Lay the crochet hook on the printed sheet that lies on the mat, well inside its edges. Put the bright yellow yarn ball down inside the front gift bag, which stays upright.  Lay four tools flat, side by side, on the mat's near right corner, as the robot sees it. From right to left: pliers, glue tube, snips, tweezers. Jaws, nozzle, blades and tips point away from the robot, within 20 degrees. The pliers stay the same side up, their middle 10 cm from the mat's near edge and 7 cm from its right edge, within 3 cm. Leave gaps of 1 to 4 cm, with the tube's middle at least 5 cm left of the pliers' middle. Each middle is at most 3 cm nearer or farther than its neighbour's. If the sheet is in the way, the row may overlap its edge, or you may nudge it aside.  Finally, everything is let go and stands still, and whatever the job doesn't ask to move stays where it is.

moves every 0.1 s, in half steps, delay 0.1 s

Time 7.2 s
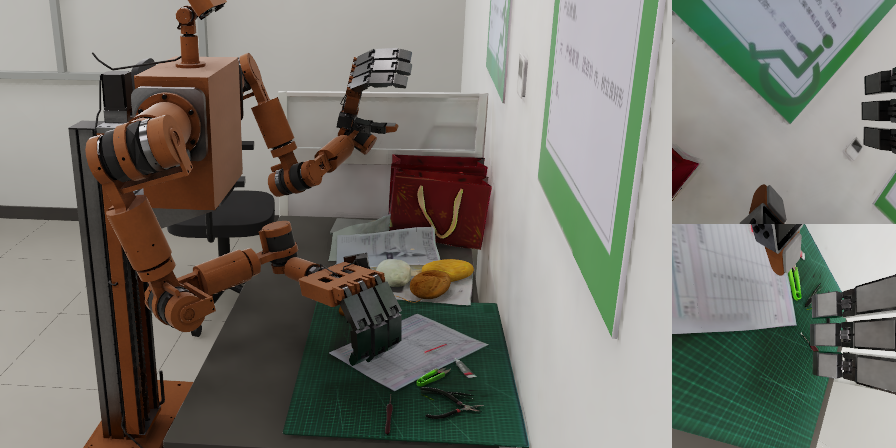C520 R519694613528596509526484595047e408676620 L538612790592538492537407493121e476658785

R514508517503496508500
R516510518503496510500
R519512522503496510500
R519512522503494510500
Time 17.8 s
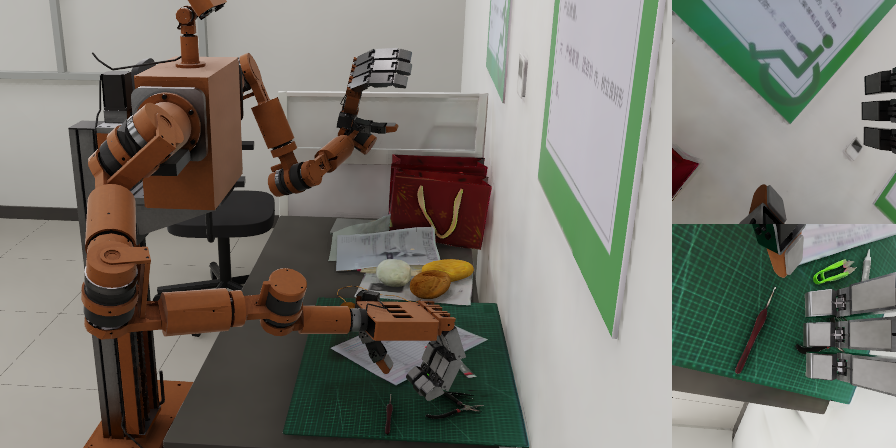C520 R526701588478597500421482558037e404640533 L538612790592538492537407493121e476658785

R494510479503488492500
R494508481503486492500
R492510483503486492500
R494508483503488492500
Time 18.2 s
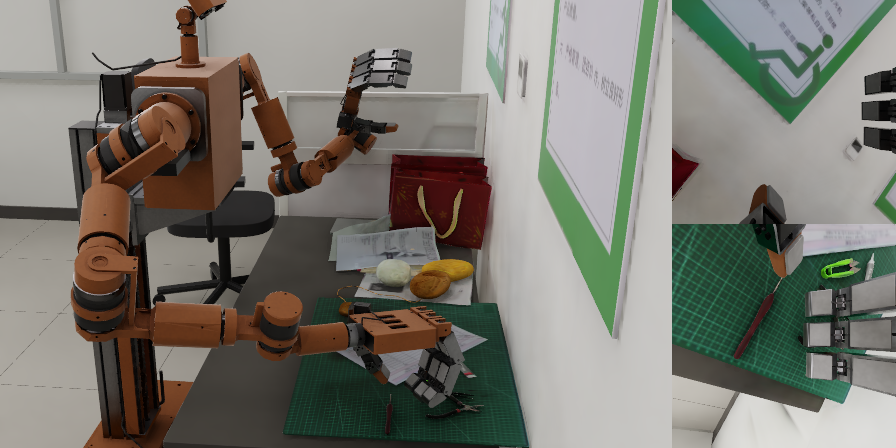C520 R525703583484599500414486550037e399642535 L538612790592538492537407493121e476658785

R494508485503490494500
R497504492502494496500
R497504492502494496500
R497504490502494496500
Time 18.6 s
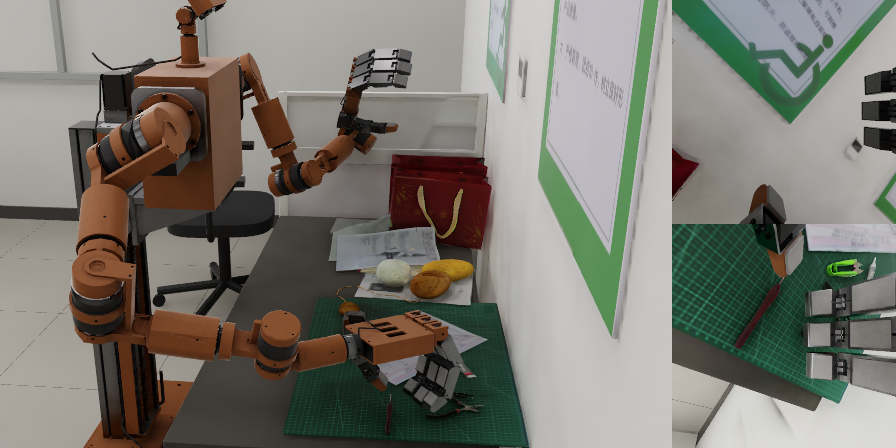C520 R524704580488599500411489544037e399644536 L538612790592538492537407493121e476658785

R497506488502494496500
R497504490502492496500
R497504492502494496500
R499502492502494496500
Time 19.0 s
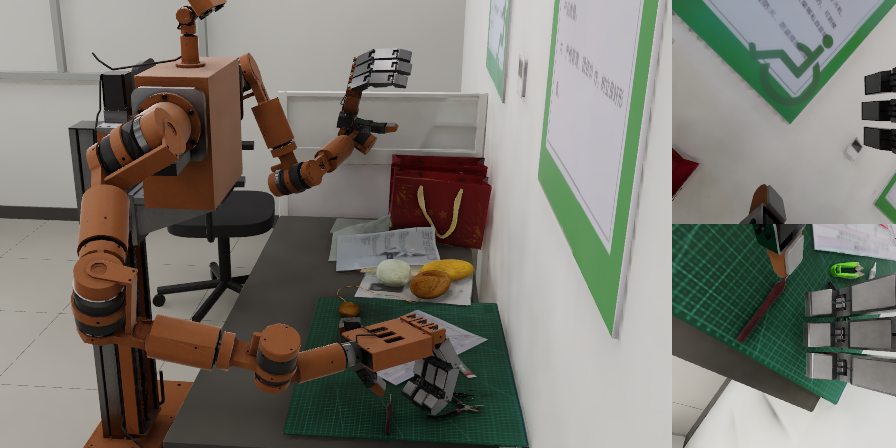C520 R524705578491600501408492539037e399645537 L538612790592538492537407493121e476658785

R499502494502494496500
R499502492
R497502494502496498500
R499502494
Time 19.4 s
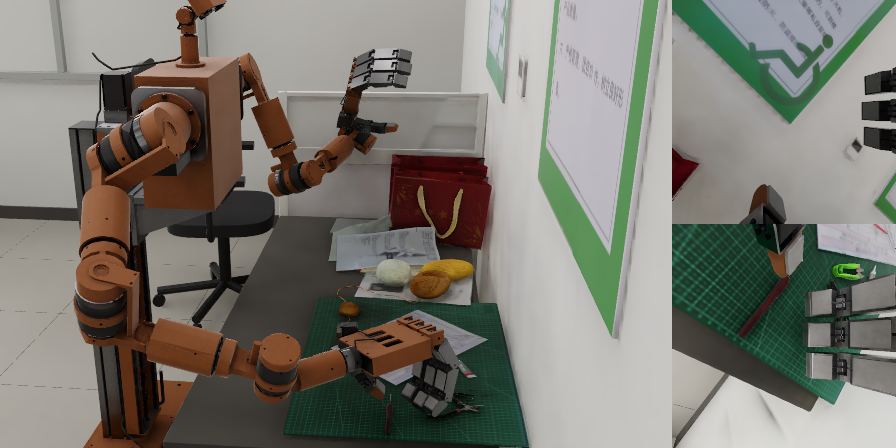C520 R523705576494600502407493536037e400646537 L538612790592538492537407493121e476658785

R500502496502496498500
hold
R500502498500498498500
R500502496500498498500
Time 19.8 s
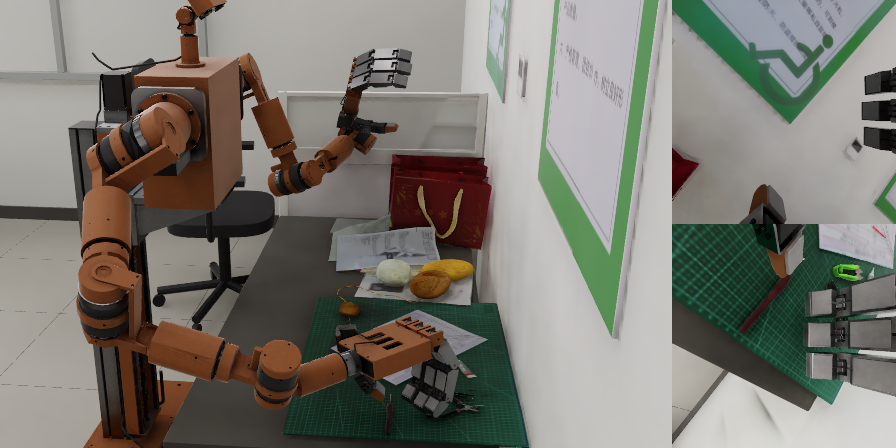C520 R523706575495600502406495534037e401646538 L538612790592538492537407493121e476658785

R497502494500498498500
R499502494502496498500
R500502496
R500500496500498496500
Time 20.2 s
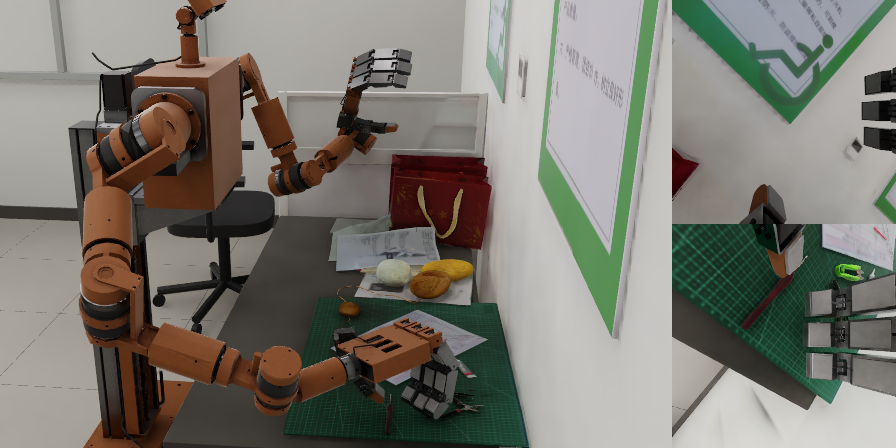C520 R523706574497600503405496532037e402647538 L538612790592538492537407493121e476658785

R500502496500496496500
R498502496
R500500498
hold
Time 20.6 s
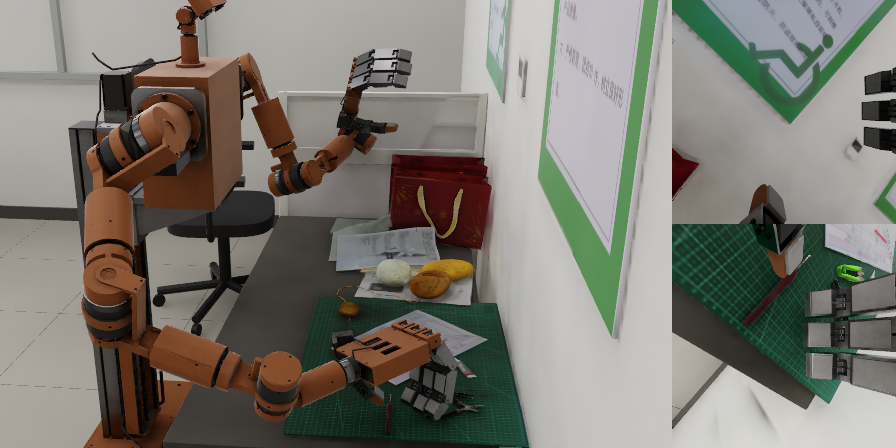C520 R522706574498600502405498530037e403647539 L538612790592538492537407493121e476658785

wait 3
R500506500502498500500
R498510500
R498512502500496500500
R498510504
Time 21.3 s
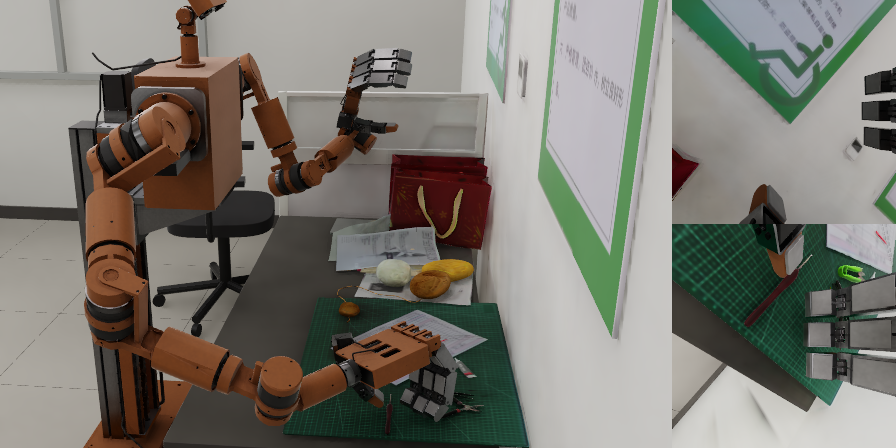C520 R522708573498600503404497529037e404648539 L538612790592538492537407493121e476658785

R500508502
R498508502
R498508502500498498500
R498506502
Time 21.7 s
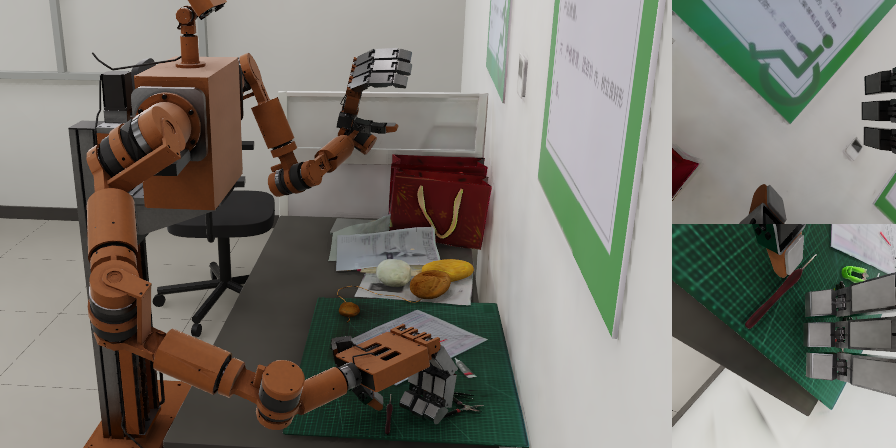C520 R522709574499600503404498528037e405649540 L538612790592538492537407493121e476658785

R500506502
R500504500
R500504500
R500504500
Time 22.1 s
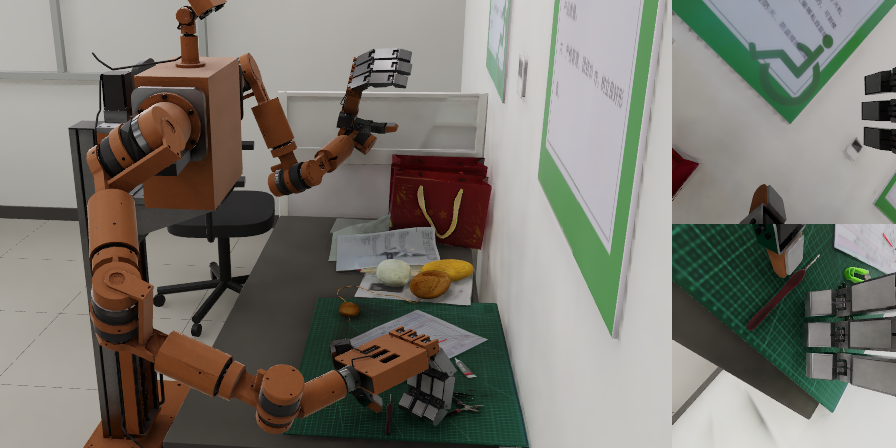C520 R522711574499600503404498527037e405649541 L538612790592538492537407493121e476658785

R500506500
R500506500
R500506500
R500506502
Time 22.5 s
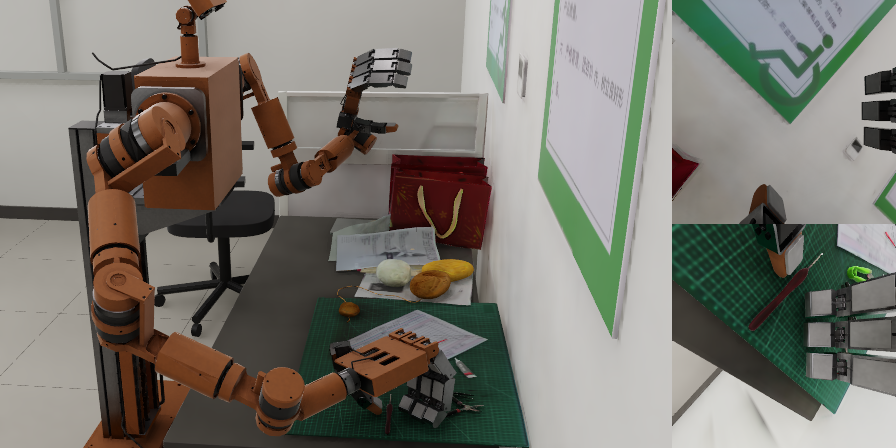C520 R522712574499600503404498527037e406650541 L538612790592538492537407493121e476658785

R500506500
R500504500
R500506500
R500506500
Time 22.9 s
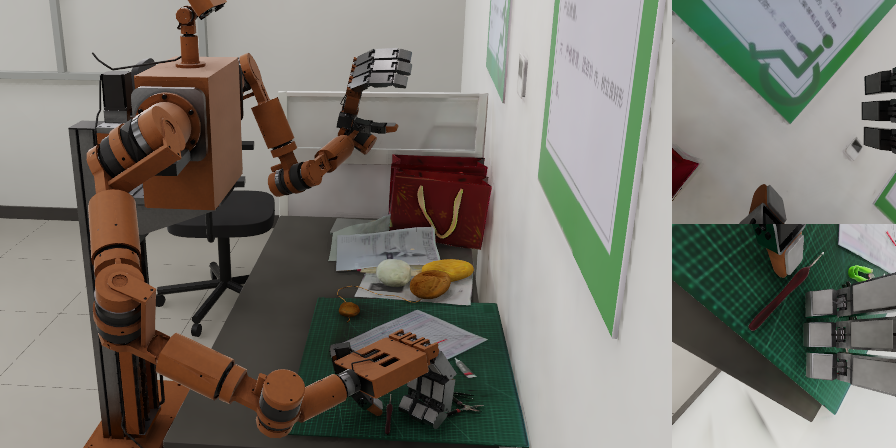C520 R522712574499600503404499527036e406650541 L538612790592538492537407493121e476658785

hold
hold
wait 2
R500504500501498506491
R500506500501498510491
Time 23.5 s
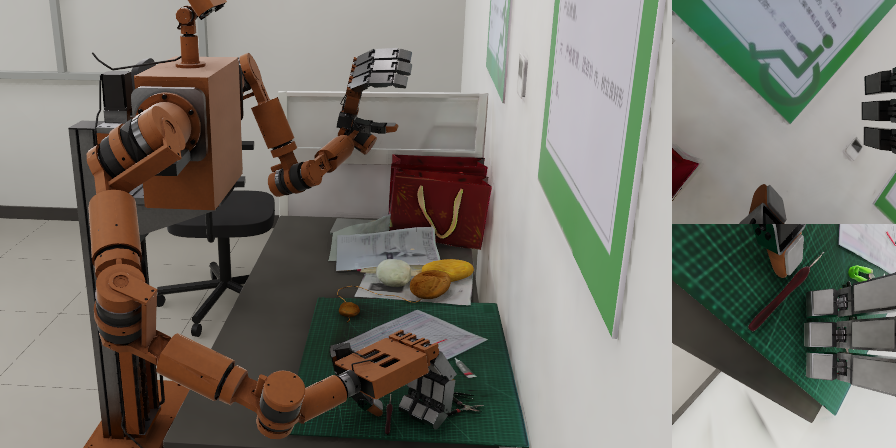C520 R522713574498600504404497526031e407650542 L538612790592538492537407493121e476658785

R502506498499500508500
R502506496499500508500
R502506496499500506500
R502504498499500506495
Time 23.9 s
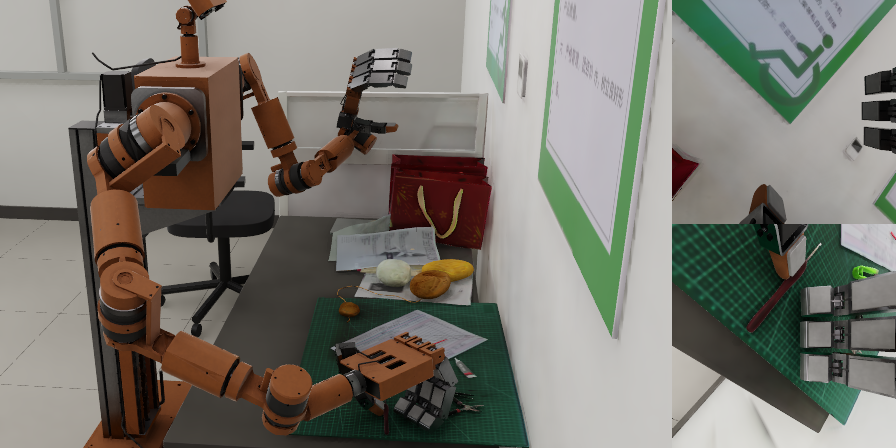C520 R522713575492600505404491526027e408649541 L538612790592538492537407493121e476658785

R502506498499500508494
R502506498499500510500
R502506498497500510500
R504506496497500506500
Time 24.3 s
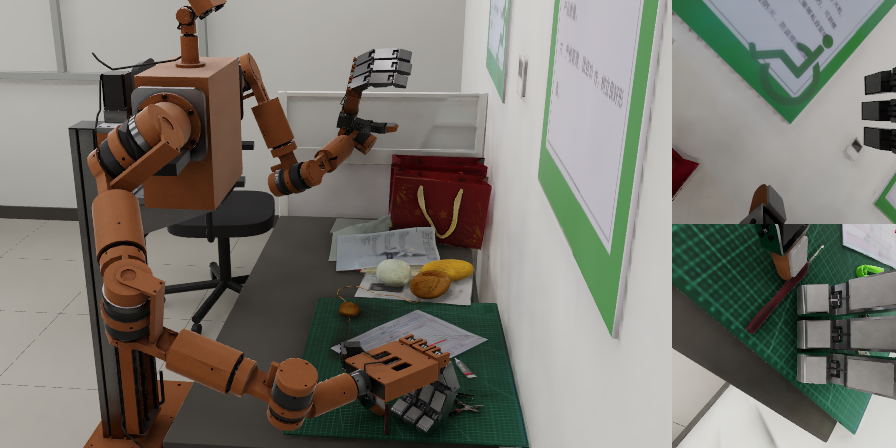C520 R522714575484599505405484525021e410648540 L538612790592538492537407493121e476658785

R502504496
hold
R502502498498500500492
R502504498498500500492
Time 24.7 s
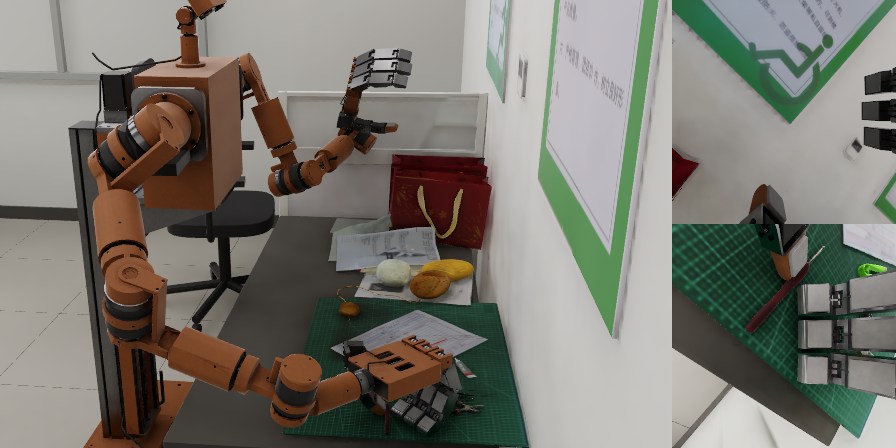C520 R522714575483598505405482525017e410648539 L538612790592538492537407493121e476658785

R502504498
hold
hold
hold
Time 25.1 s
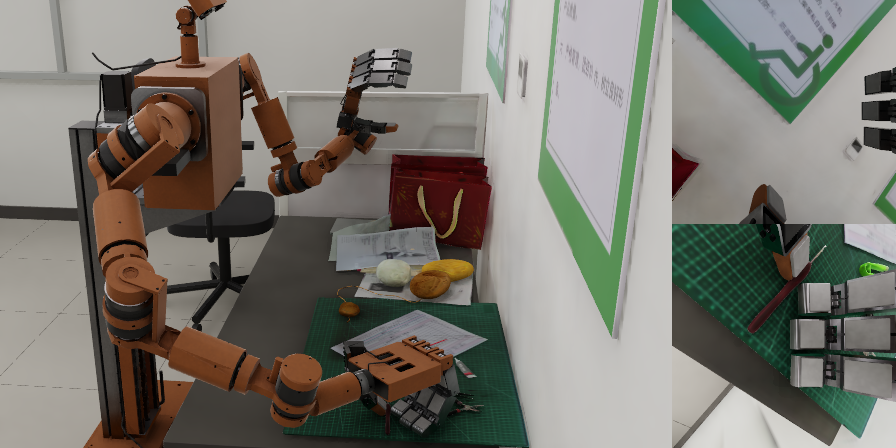C520 R522715575483598505405482525013e411648539 L538612790592538492537407493121e476658785

R500502496
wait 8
R502500498
R502498498
R502496498
R500496498
R500484500
R500474504
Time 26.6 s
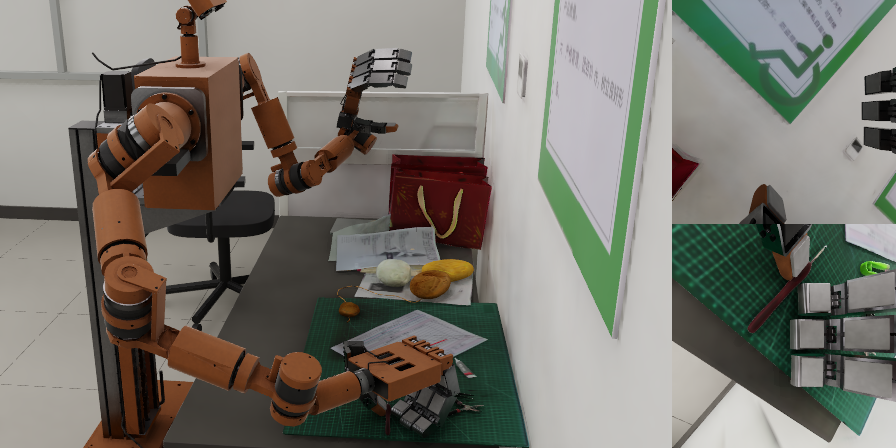C520 R522714574483598504405482526013e410647539 L538612790592538492537407493121e476658785

R500472504
R502472502
R502472502
R500482500
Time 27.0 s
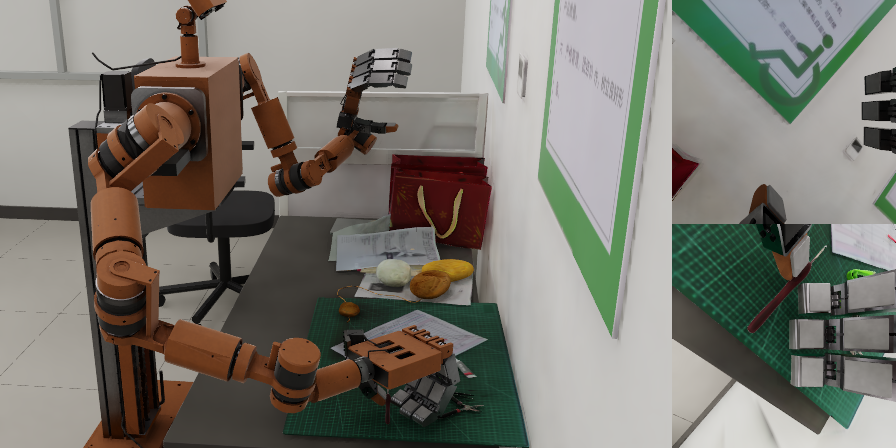C520 R522708575483598504405482525013e408645537 L538612790592538492537407493121e476658785

R501494508
R504498516
R504498516
R504500514
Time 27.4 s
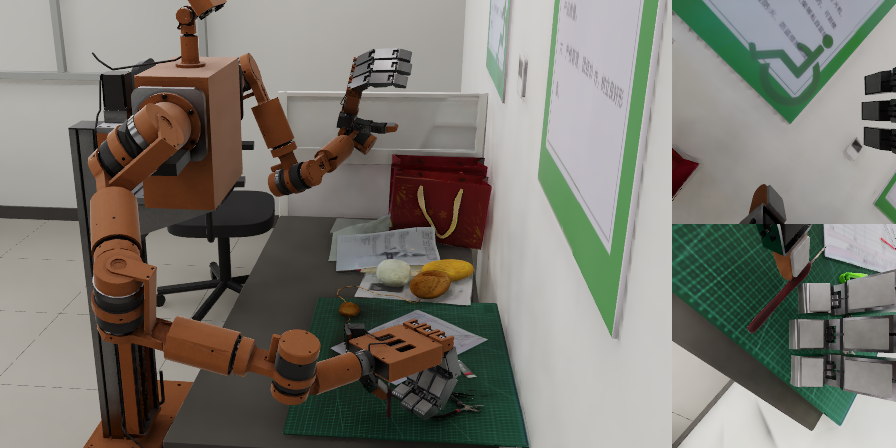C520 R523706577483598503405483526013e408644536 L538612790592538492537407493121e476658785

R504498514
R501498512
R501500510
R503500510
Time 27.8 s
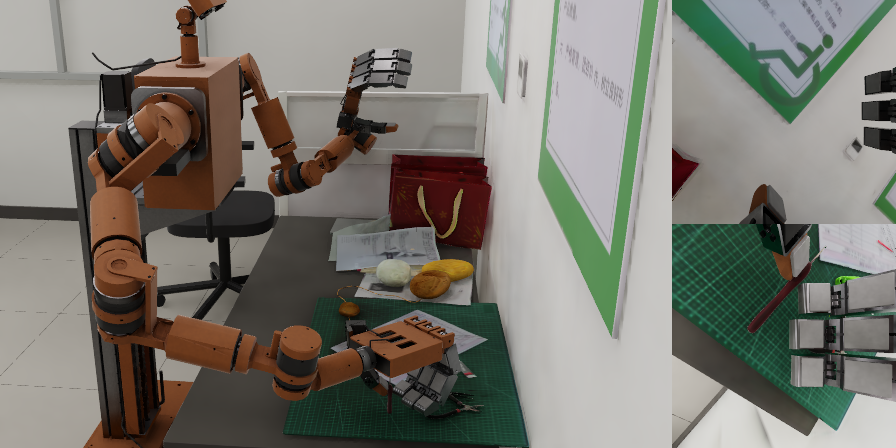C520 R523706579483598503405483526013e408644536 L538612790592538492537407493121e476658785

R503498510
R501498508
R501500506
R503500506
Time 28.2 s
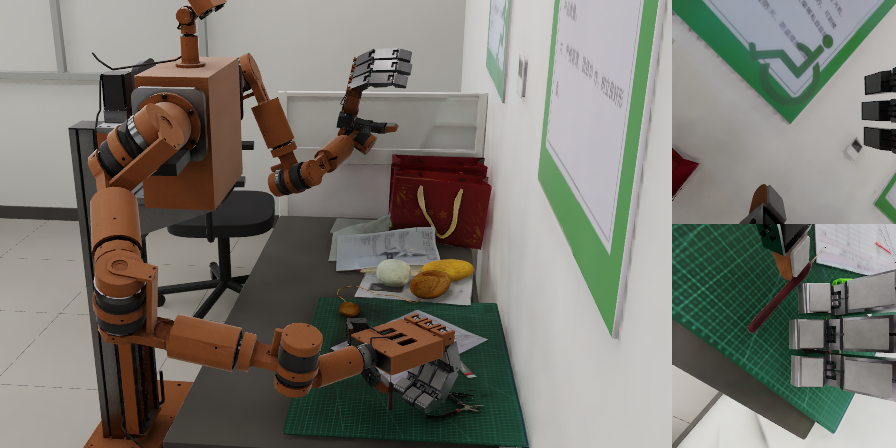C520 R524706581483598503405483526013e408644536 L538612790592538492537407493121e476658785

R501500506
R501498506
R501498506
R501500506
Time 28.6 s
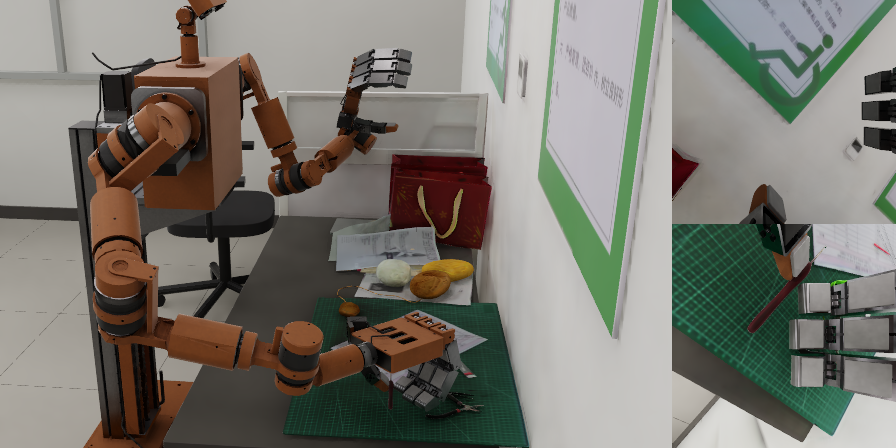C520 R524706582483598503405483526013e408645537 L538612790592538492537407493121e476658785

R503500506
R503500506
R501500506
R500500504
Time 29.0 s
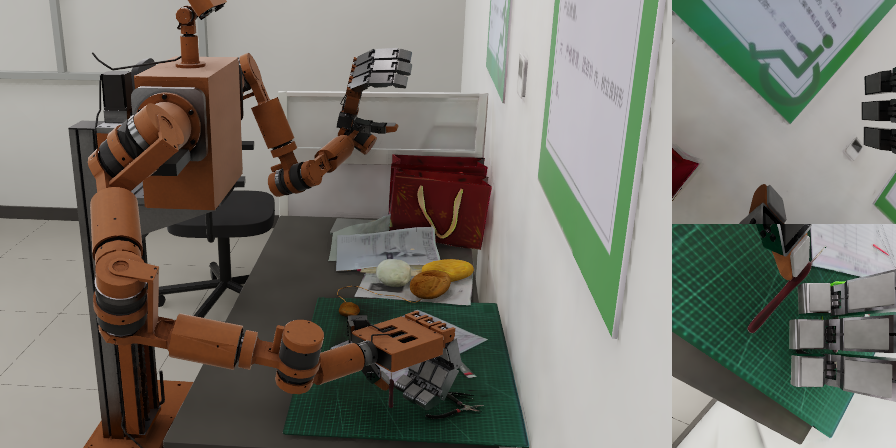C520 R524706583483598503405483526013e408645537 L538612790592538492537407493121e476658785

R500498504
R501498506
R501500506
hold
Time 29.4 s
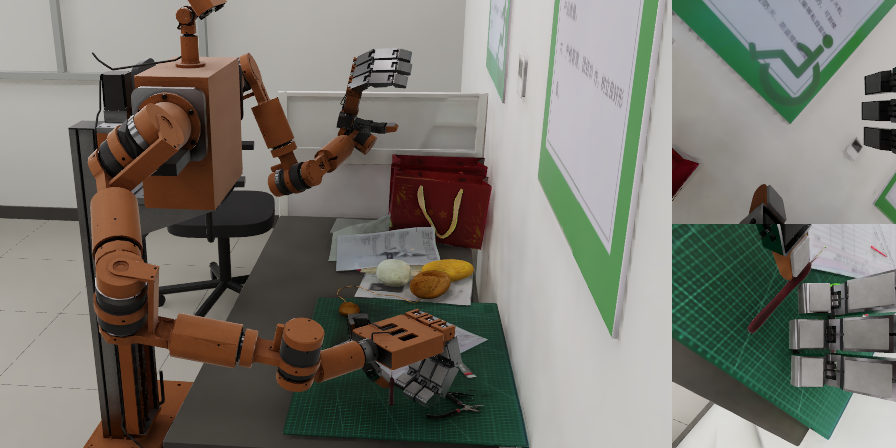C520 R525705584483598503405483526013e408645537 L538612790592538492537407493121e476658785

hold
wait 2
R503500512500502498500
R505500524500506498500
R505502528500506500500
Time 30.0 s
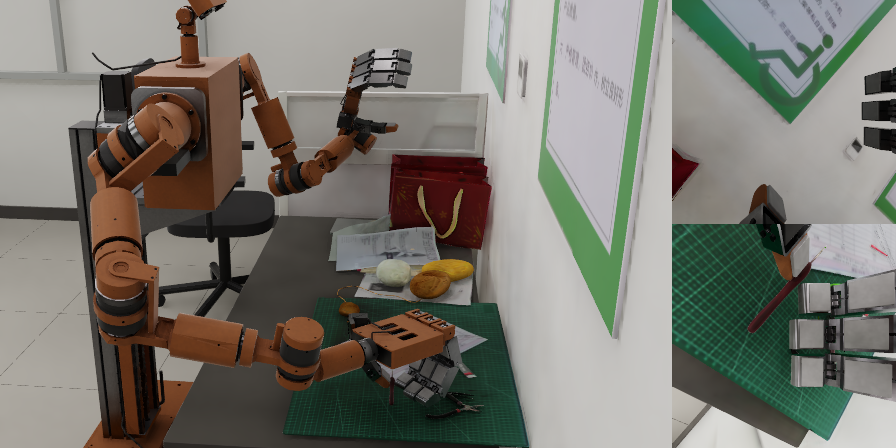C520 R525706586484599503405483527013e408645537 L538612790592538492537407493121e476658785

R505502528500506500500
R505500528
R505500530500506500500
R507502529500506500500
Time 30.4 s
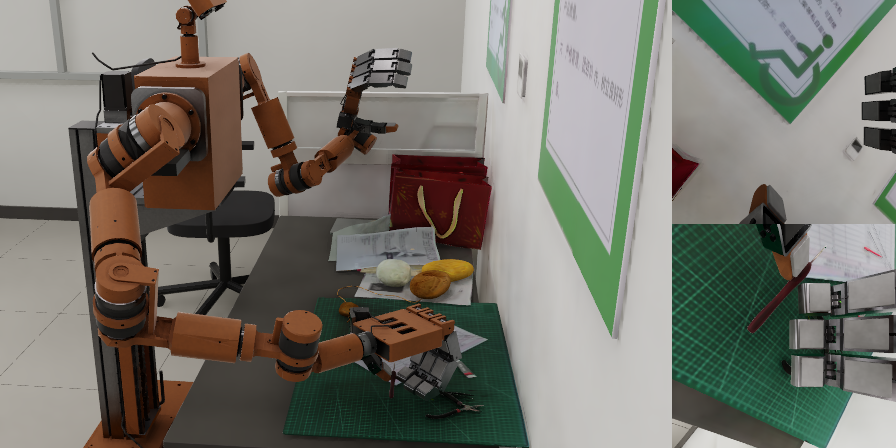C520 R526706592484599504406484531013e407647538 L538612790592538492537407493121e476658785

R505502528502506500500
R505500528500506498500
R505500530
R502500520500502500500
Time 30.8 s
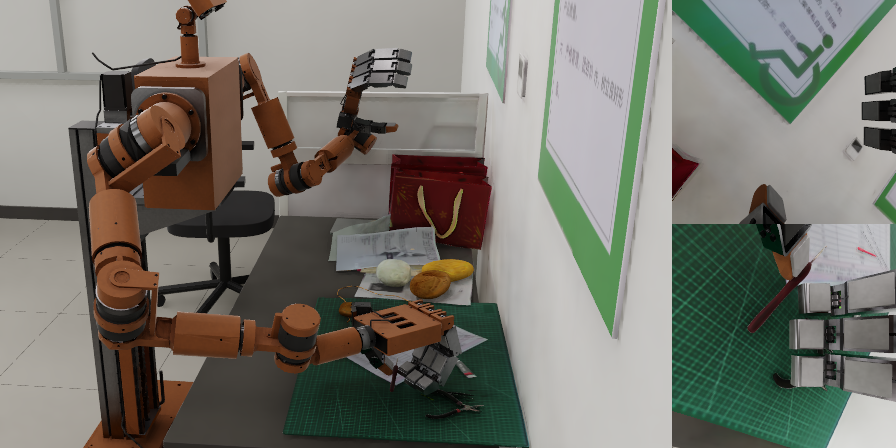C520 R527706598485599505407484535013e407649540 L538612790592538492537407493121e476658785

R504502518500504500500
R505502524500506500500
R505500530502506500500
R505500528500506498500
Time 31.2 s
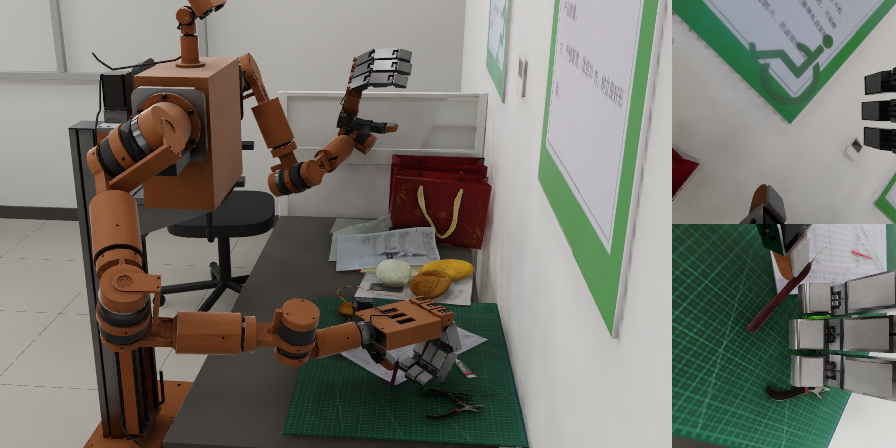C520 R528706602485599505409484537013e407651542 L538612790592538492537407493121e476658785

R505500530500506498500
R505502530
R505502530500504500500
R504500522500506500500
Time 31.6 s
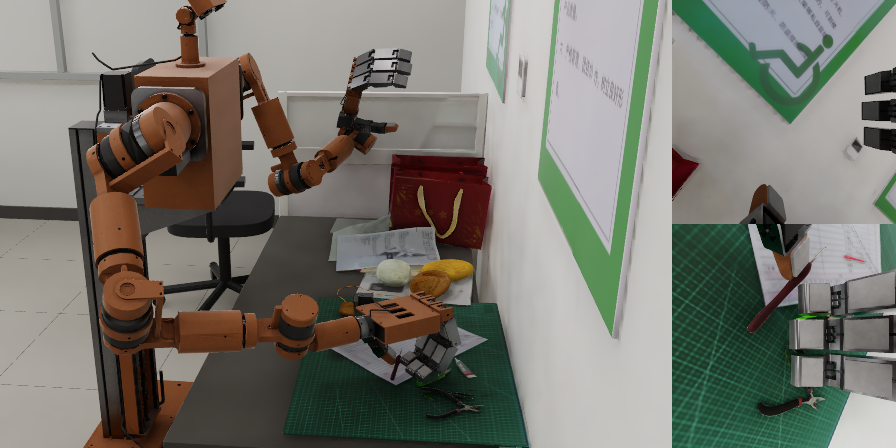C520 R530706608486599506410485541013e407654545 L538612790592538492537407493121e476658785

R505500524
R505500526500504500500
R505500530500506498500
R505500530500506498500
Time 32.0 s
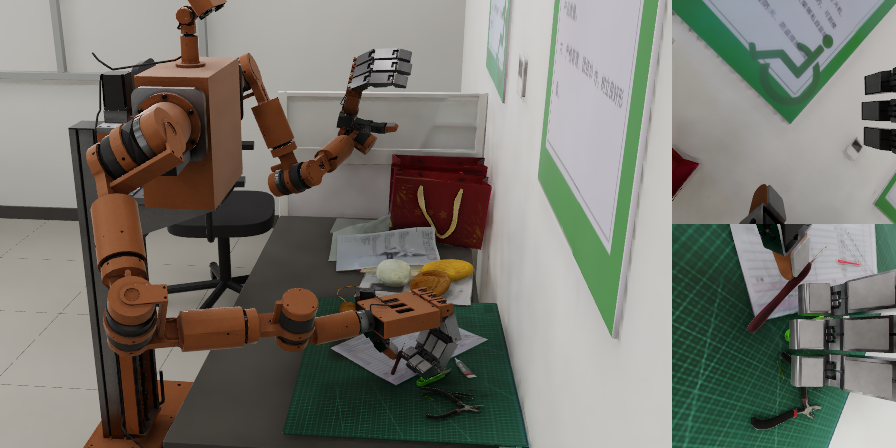C520 R531706613487599506411486544013e408657548 L538612790592538492537407493121e476658785

R505502530500506500500
R505502530500506500500
R505500530500506500500
R505500524
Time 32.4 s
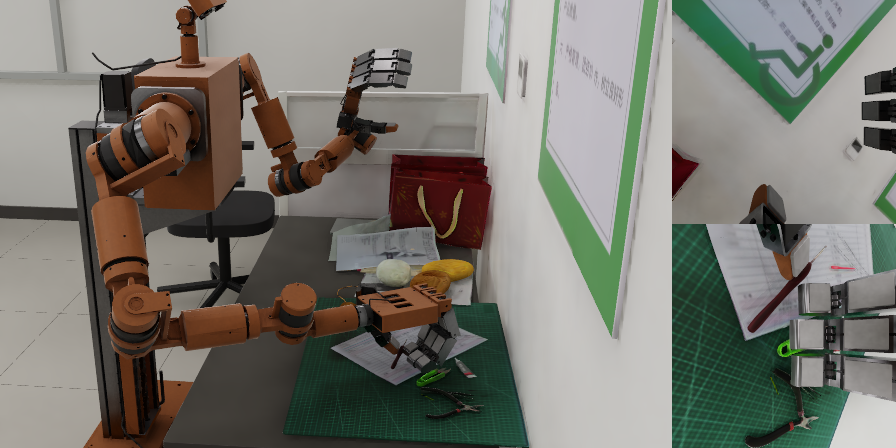C520 R532707619488599506413486548013e408661553 L538612790592538492537407493121e476658785

R505500524502504500500
R505500526500506498500
R505500530
R505500530500504500500
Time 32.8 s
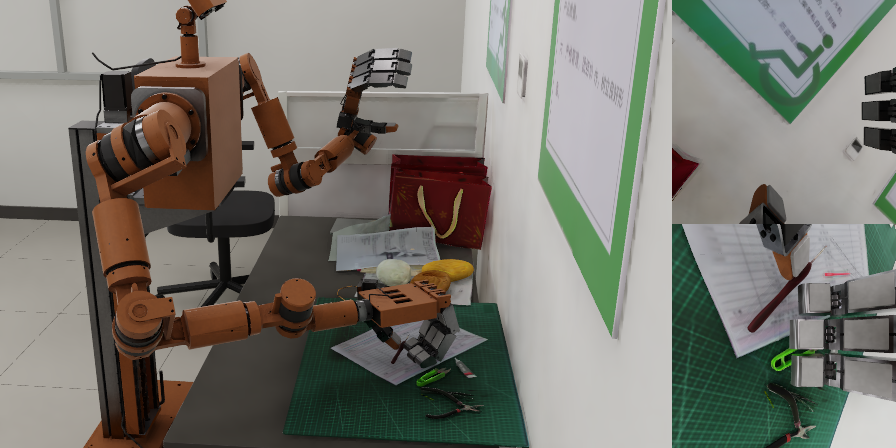C520 R533707624489599506415487551013e408664558 L538612790592538492537407493121e476658785

R505500526500506500500
R505500526
R505500524502504500500
R504500520500504498500
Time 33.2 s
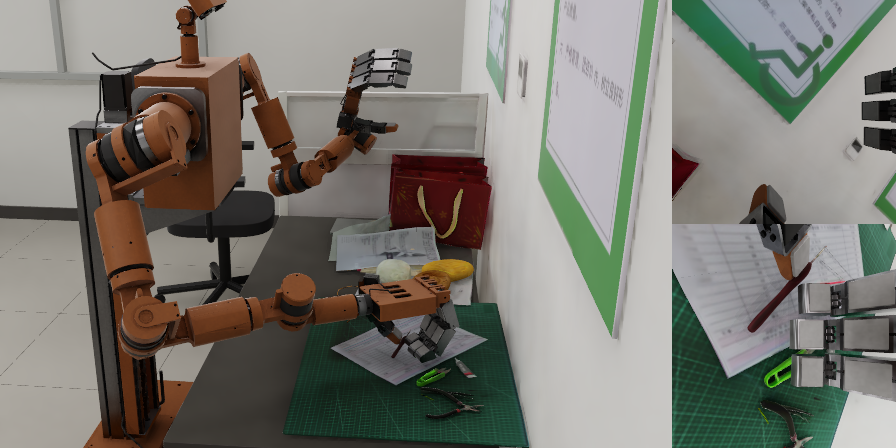C520 R534707630489599507416487553013e409667564 L538612790592538492537407493121e476658785

R502502516
R502502514500502500500
R504502514500504500500
R504502514
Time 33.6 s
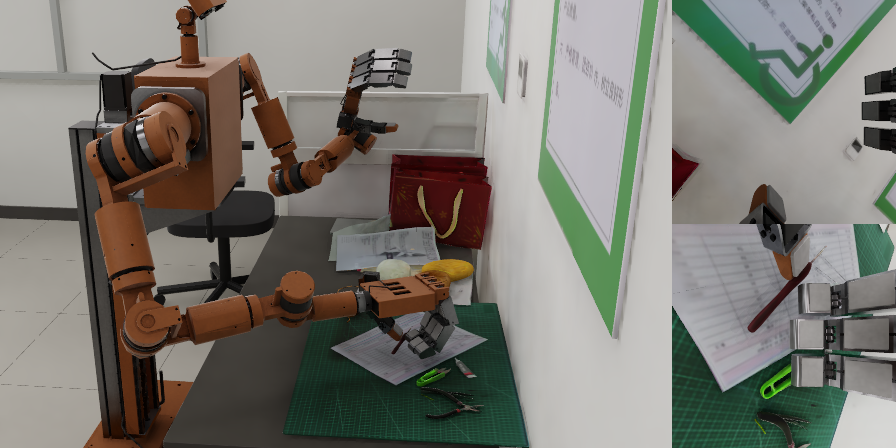C520 R535707633490599507417488555013e408669568 L538612790592538492537407493121e476658785

R501502512
R501502510500502500500
R503502510
R501502510
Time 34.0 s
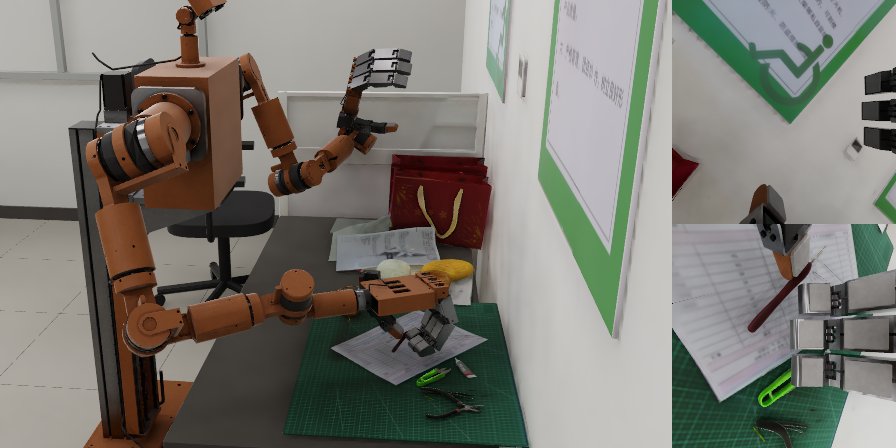C520 R535707636490599507418488556013e408671572 L538612790592538492537407493121e476658785

R501502508500502500500
R503502506
R501502506
R501500506
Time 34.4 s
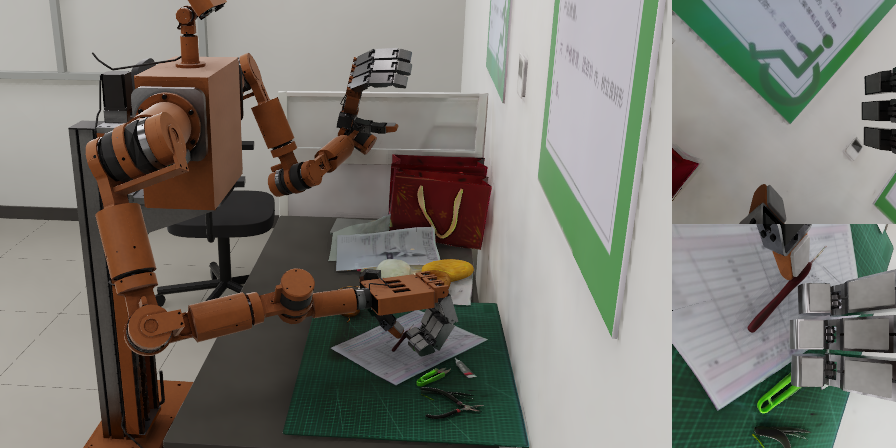C520 R535707637491599507419488557013e408672574 L538612790592538492537407493121e476658785

hold
R500502502500502500500
R500504500
R500506500
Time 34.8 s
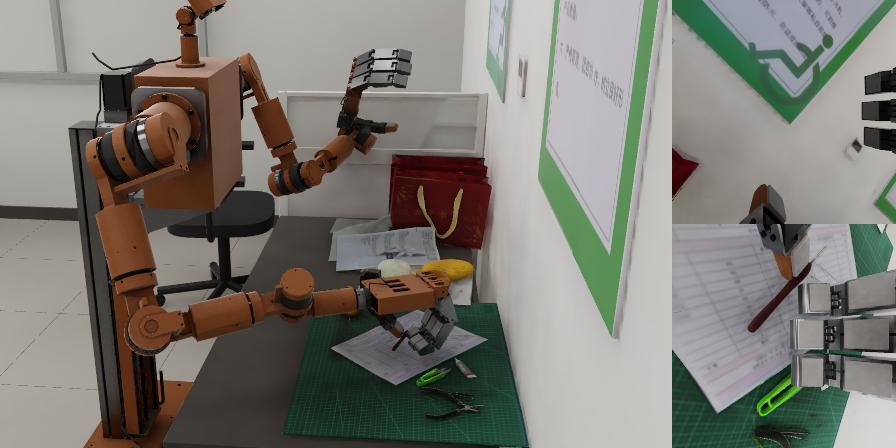C520 R536708638491599507419488558013e408672575 L538612790592538492537407493121e476658785

R500506500
R500506500
R500506500
hold
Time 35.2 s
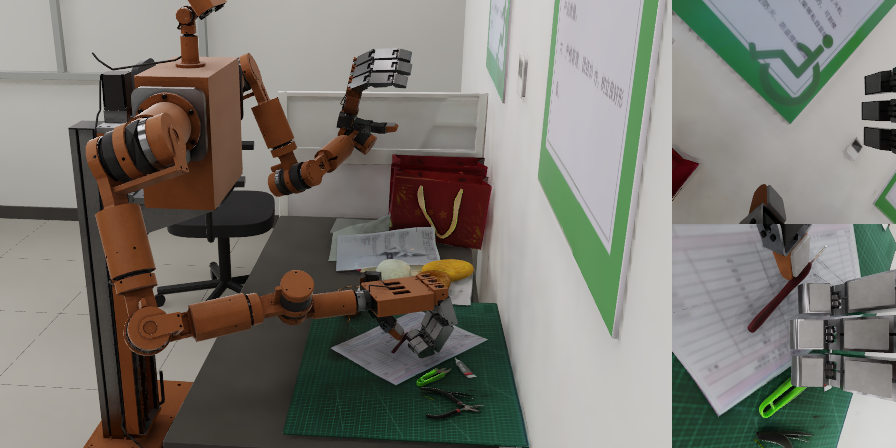C520 R536709638490599507419488558013e407673577 L538612790592538492537407493121e476658785

R500504500
R500504500
R500504500
hold
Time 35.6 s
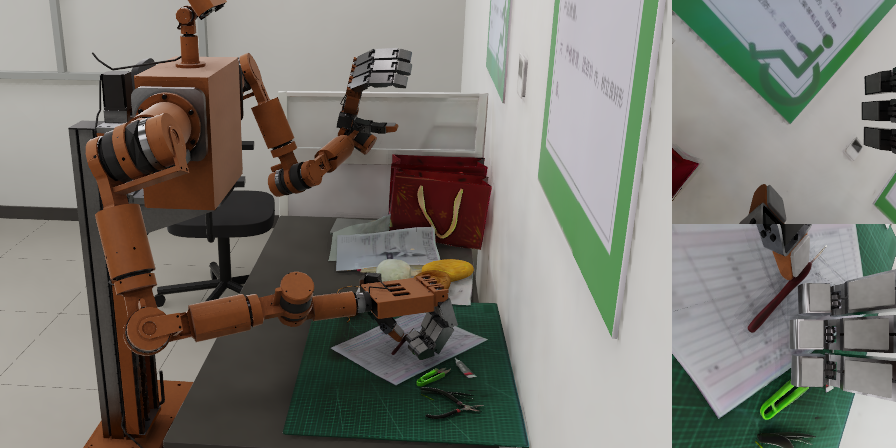C520 R536710638490599507419488558013e407673577 L538612790592538492537407493121e476658785

hold
hold
hold
R500500500500500500512
R498498502500500500512
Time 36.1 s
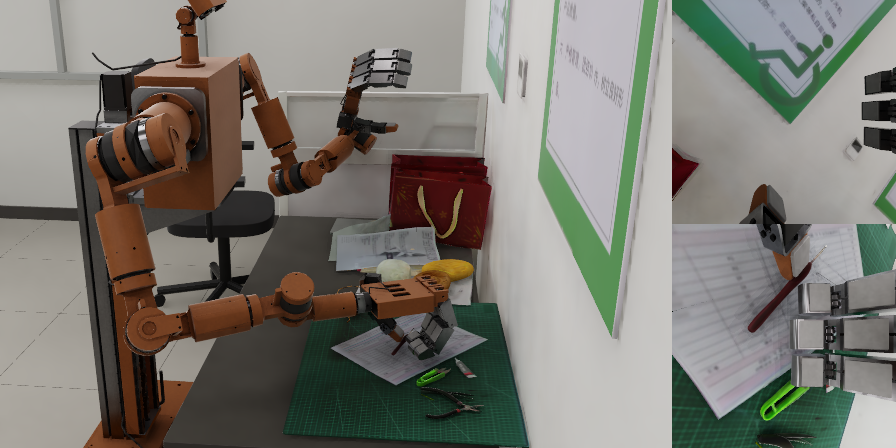C520 R536710638490599507419488558018e407673578 L538612790592538492537407493121e476658785

R498496502
R498496500
R498494500
R500492500
